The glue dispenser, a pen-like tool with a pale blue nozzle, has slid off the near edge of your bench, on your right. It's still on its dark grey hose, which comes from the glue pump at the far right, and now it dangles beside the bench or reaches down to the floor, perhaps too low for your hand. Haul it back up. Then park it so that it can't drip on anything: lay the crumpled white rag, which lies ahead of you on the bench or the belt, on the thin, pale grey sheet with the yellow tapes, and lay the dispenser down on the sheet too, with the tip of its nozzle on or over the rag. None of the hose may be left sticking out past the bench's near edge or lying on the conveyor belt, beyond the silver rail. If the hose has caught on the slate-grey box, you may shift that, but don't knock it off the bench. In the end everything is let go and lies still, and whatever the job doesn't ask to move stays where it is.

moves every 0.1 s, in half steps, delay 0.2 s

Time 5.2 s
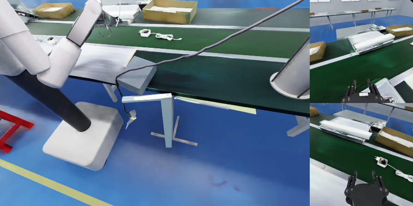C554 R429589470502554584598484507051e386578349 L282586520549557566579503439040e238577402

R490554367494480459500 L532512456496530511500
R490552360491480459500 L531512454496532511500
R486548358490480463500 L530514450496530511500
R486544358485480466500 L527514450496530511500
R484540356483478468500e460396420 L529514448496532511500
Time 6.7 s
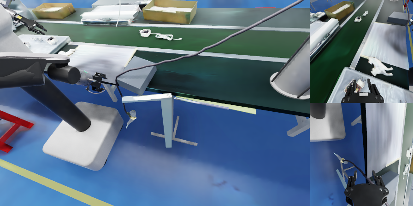C554 R419624374507582557529444577051e354532303 L301595481564576510509505401040e211556409

R495610466472486466500e508512501 L504516439496530508500
R494612482474484462500e528512497 L505514444496528505500
R484610492473478460500 L503512455496522505500e484462522
R486608505476480458500 L504508462498518504500e484458525
R484598522483480458500e527560522 L498508474499512506500
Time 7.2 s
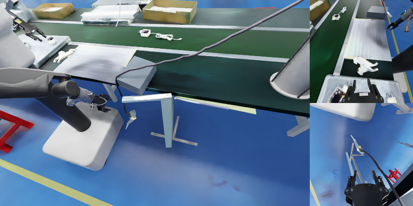C554 R420652360530590532500466594051e353537305 L304598466560579491483501401040e206547414

R480592527486478455500e539564526 L500504480500508503500
R481578524485474456500 L500502490
R479568526487478462500 Le492474513
R485552524490484470500e530558537 Le491472514
R486542521493486478500e541548531 L496502501
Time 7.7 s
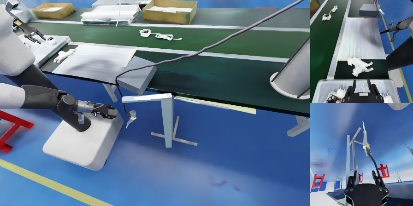C554 R419673363561575527470489595051e357552312 L304599461558581486476500403040e204542417

R493524518495486484500
R496516511496492488500
R498508507498496494500e520512510 Le496486508
R496506505e521504502 Le496486508
R501500504
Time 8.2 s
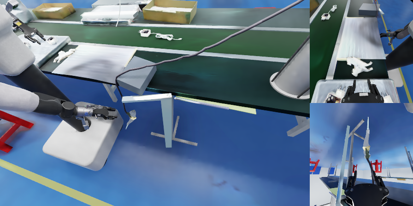C554 R416680366570565530461500592051e361561319 L304599461557581486475500403040e203539418

hold
hold
hold
hold
hold
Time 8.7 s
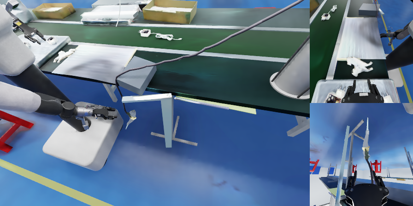C554 R416681367570565530460501592051e364562319 L304599461557581486475500403040e202538419

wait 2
R505510506 L505502496500506500500
R508518511 L510506493499512498500
R518536524502502499500 L519510486499522498500
R526550531e547546549 L527516480499532498500
R532554539e555548559 L536518475499538498500e535530549
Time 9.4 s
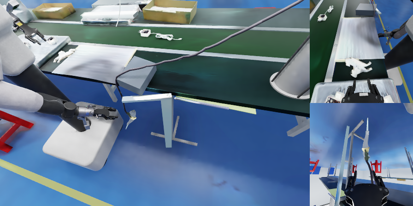C554 R417683368570565530460501592051e365564322 L305601459556581482469500405040e204539421

R538552544 L539520476499542498500e541526557
R539546536 L535520476502544499500
R540540527 L539520476500544497500
R534530519 L540520473499544498500
R528524517 L539522476500544500500
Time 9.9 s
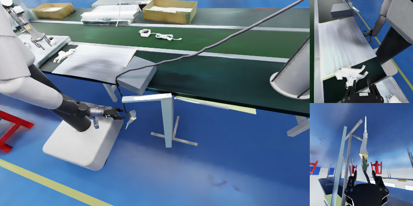C554 R425696375570564530461500592051e373575335 L312606452546580462437500423040e213547433

R518516511 L530526477500540500500
R510510510 L528530477500536500500
R504506505 L521536474500530500500
L518540474500524500500
L513540478500516500500e529496526
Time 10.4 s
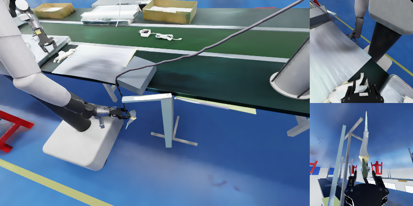C554 R431700377571564530461501592051e375579344 L320613445530580448414500450040e225547448

R496502501 L510538480500510500500e522490523
R496502501 L503530488501506502500
Re509498498 L503524488
Re510498497 L506514491
L503510490e507480520
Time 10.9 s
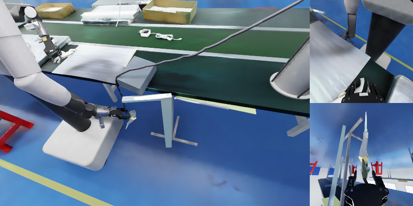C554 R431701377571564529461500592051e375579345 L323622441525580445409500459040e231547452

L502506493e507478520
L495504504
hold
hold
hold
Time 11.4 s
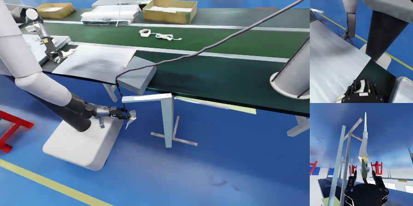C554 R431701378571564530461500592051e376579345 L323624440525580445409500459040e233545455

hold
hold
R500500500500502500460 L502500499500500500461
R500500500500502500460 L502500499500500500461
R500500503501500502462 L500500500500500500475
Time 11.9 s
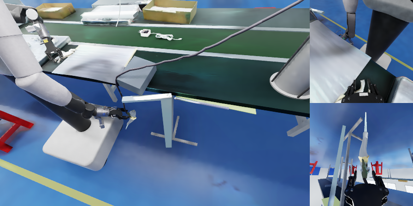C554 R431701377571564530461500592044e376579345 L323624440525580445409500459032e233545455

R498500501501500502480 L497504500500502500484e505476516
R499500498500500500480 L499504498500500500484e506472521
R500500497500500500480 L496504501501500502484
R498498497500502503490 L499498498500498503490
R495496496502506506490 L503494498498494501490
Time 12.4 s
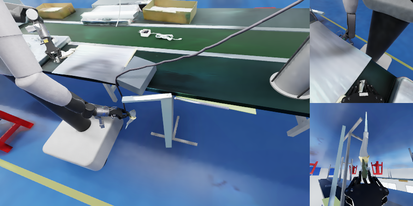C554 R431701377571564530461500592020e376579344 L324624440525579445409501460017e233542457

R488486487504512512490 L517488492499486498490e494476509
R483478480506516518490 L529480486499478498490e490476507
R474464472509520526490 L538478481499470498490
R469454466510524530490 L549478478498464497487
R465438464509526536490 L556484478498460497487
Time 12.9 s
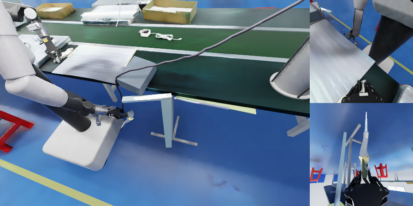C554 R427698375565572525472493596020e376574334 L328622438531580448415499448014e232541457

R464428465507526540490e517416410 L562490479498458497487
R469414468507522540490e525408416 L563494480498458497490
R467408470507520540490 L565494483496458495490
R472402469503516538490 L569496488496460495490
R474398469503512538490 L571498491498460497490
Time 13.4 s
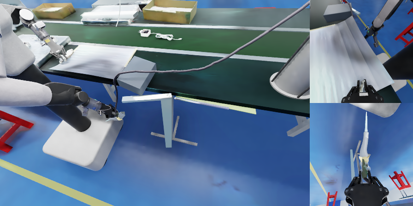C554 R416683367540590518501480598020e379555313 L342619436550579464441500419014e231546453

R482394476504508535490 L571500494498462497490
R488394477504506532490 L566504495496466495490e538562467
R494392485504500529490 L560510500498472497490e539556466
R496392485505496526490 L556514501498474497490
R502392493507494522490 L546512501499480498490
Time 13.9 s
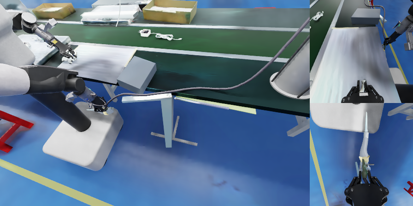C554 R408657362508598519518479596020e383531301 L359620437561577484473500404014e238559446

R505394496507492520490e463444488 L536512498497486500490
R512396506509488516490e427482490 L527508500499492498490
R521396514513490510490 L519506498502494499490
R529398528516488505490 L510502497
R527402530517486502490e469502498 L505500494
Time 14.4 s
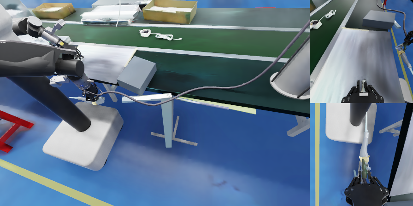C554 R408630362486595526516476596020e378516298 L368622439564576492489499401014e245567440

R529408536517484500490e480508500 L504500495
R534412545519486496490 L505500496
R529428541516488495490 L505500496
R522442533512488496490e508512501 L502500496
R517460522508490497490e501526502 L502500496
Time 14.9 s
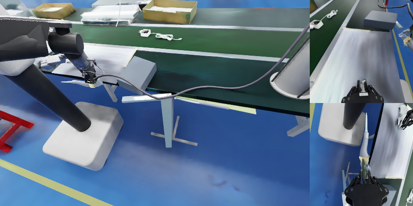C554 R414606371480590539505462592020e374515298 L369623439564576493490500400014e245568440

R514472522508494497490
R507486512
R501494504e496510501
Re493510500
R501498504
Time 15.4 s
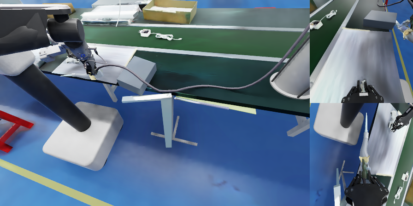C554 R417599375479589542499457590020e375517298 L369623439564576493489500401014e246568440

R501498504
hold
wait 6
R500500507503500500490 L500500500500500500526
R502500516506500501490 L500500500500500500526
R502502536510502500490e492556509 L498496501500500500521
